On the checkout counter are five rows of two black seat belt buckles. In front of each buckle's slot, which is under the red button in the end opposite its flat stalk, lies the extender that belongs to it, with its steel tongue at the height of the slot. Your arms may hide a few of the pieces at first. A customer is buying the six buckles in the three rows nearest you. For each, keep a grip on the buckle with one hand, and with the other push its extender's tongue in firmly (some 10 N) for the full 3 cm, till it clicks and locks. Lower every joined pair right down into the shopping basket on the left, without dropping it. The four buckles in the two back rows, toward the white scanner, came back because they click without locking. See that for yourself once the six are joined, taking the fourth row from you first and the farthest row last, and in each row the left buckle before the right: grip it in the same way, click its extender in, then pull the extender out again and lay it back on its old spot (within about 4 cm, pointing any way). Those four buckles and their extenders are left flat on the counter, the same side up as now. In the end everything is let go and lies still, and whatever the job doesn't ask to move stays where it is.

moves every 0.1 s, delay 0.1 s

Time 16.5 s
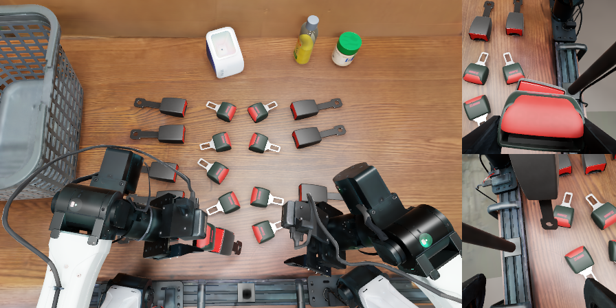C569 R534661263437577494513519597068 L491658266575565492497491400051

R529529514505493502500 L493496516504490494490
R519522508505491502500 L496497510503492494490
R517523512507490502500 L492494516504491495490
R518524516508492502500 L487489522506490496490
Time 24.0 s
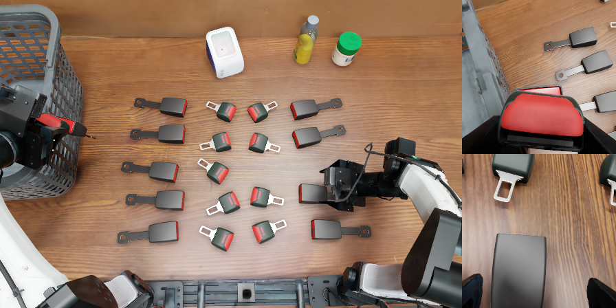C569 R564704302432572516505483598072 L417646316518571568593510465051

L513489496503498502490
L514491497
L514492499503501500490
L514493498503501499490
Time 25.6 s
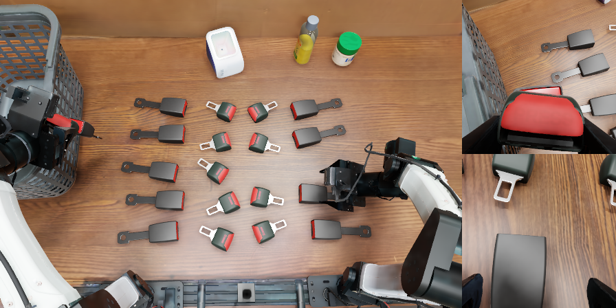C569 R564704302432572516505483598072 L423646315516571569594510467051

hold
hold
hold
hold
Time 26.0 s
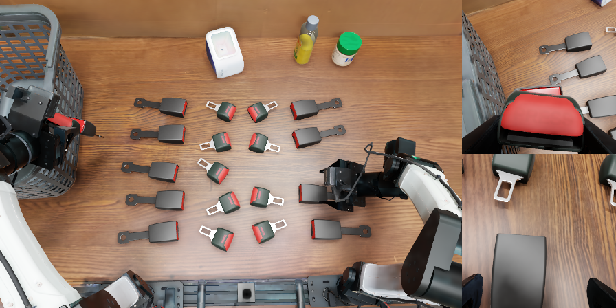C569 R564704302432572516505483598072 L423646315517570569594510467051

L504480507506500500490
L510458513512501499490
L511440519515500495490
L509428522516498492490
L499426521515495490490
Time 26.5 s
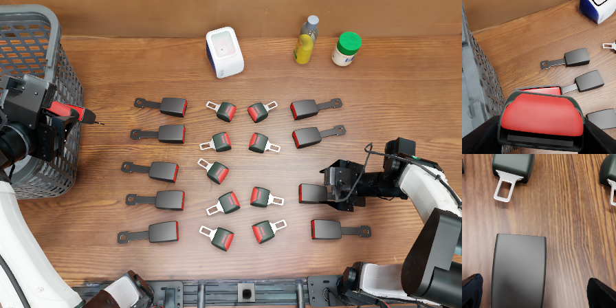C569 R564704302432572516505483598072 L425635319518563575594513467051

L490432519513493488490
L483433519513492488490
L480431518514491489490
L469436517514490491490
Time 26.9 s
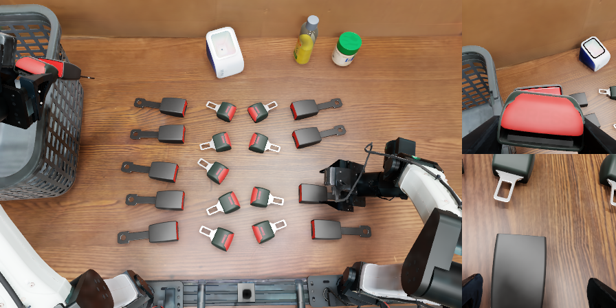C569 R564704302432572516505483598072 L424612326520548586596509473051

L460442516513489493490
L453467515509489496490
L449489515505489498490
L449502514503489499490
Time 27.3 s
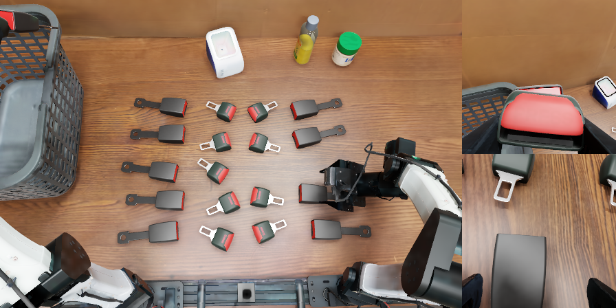C569 R564704302432572516505483598072 L413596331514534593598508482051

L462502510502492500490
L465507507500492502490
L465511507498492503490
L458515509497491504490
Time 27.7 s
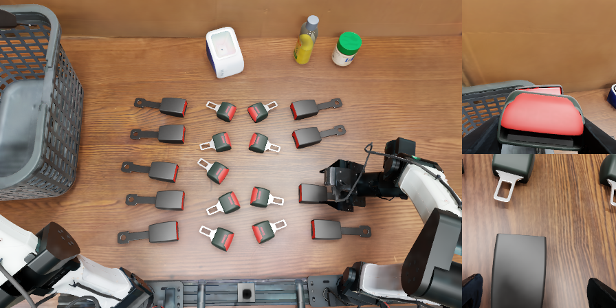C569 R564704302432572516505483598072 L403599335509534594599506488051

L461514507498492505490
L460520507496492505490
L462523508495492504490
L460528511494493504490
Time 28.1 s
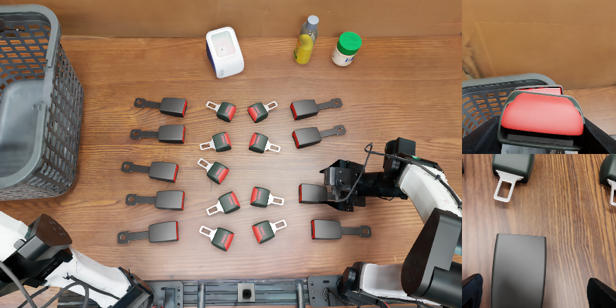C569 R564704302432572516505483598072 L394604338505537593600506492051

L465523509495493504490
L466524506495493504490
L469524504496494504490
L468529506495495503490
